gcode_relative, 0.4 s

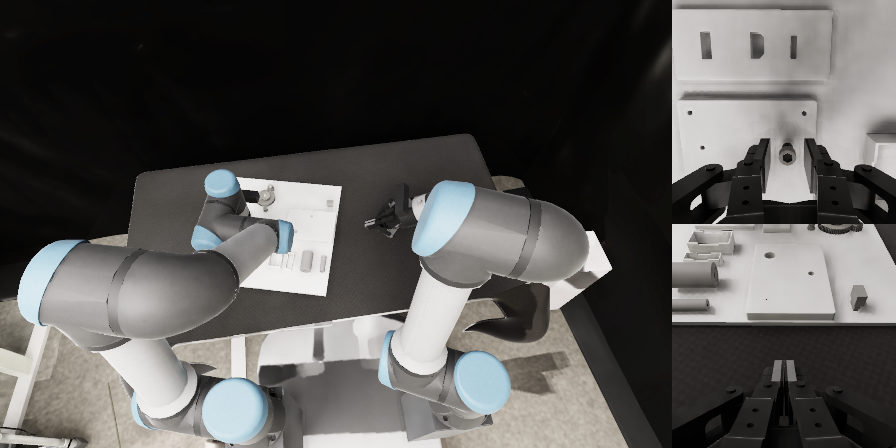R 479 -103 70, 18 77 -62, 98 -22 0, 1. L 473 266 49, 0 0 -100, -22 -98 0, 25. Camera -118 43 1085, 51 -3 -86, -10 -99 -2

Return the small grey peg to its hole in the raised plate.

T1 G91 G1 X0.0 Y0.0 Z0.0 A0.0 B0.0 C0.0 S0.0
T2 G91 G1 X-0.4 Y0.1 Z0.4 A0.0 B0.0 C0.0 S24.6
